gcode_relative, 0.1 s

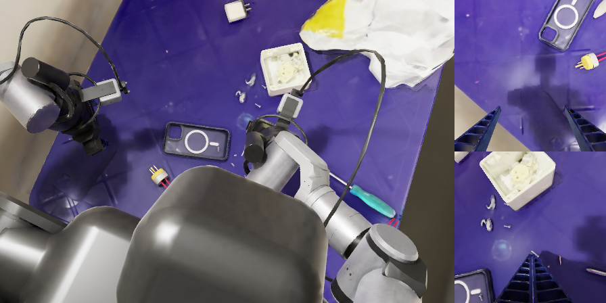R 431 4 50, 54 14 -83, 2 -99 -16, 4. L 286 354 113, 24 -24 -94, -72 -69 -1, 95. Camera 52 -35 1284, 23 9 -97, 37 -93 0

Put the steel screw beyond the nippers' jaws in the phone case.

T1 G91 G1 X-9.0 Y18.3 Z-0.3 A0.2 B-1.2 C6.6 S1.6
T2 G91 G1 X0.0 Y0.0 Z0.0 A0.0 B0.0 C0.0 S94.9
